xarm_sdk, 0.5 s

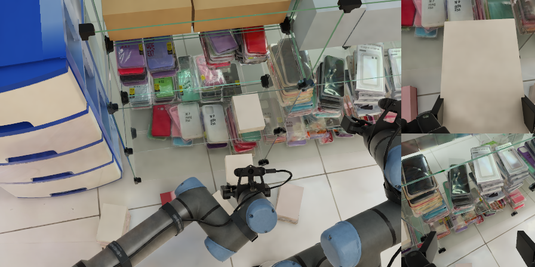R 316 -504 664, 60 -30 -75, -45 -90 0, 88. L 301 -230 308, 50 -5 -86, -9 -100 0, 79. Camera -3 -5 1527, 38 -10 -92, -16 -99 4
right.set_servo_cartesian([316.2, -504.2, 663.9, 179.8, -41.8, -26.4])
right.set_gripper_position(850)
left.set_servo_cartesian([300.6, -230.3, 308.5, -180.0, -30.5, -5.5])
left.set_gripper_position(768)

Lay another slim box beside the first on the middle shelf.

right.set_servo_cartesian([315.9, -504.3, 663.8, 179.8, -41.8, -26.4])
left.set_servo_cartesian([378.8, -189.7, 398.8, -180.0, -30.5, 0.0])
left.set_gripper_position(667)
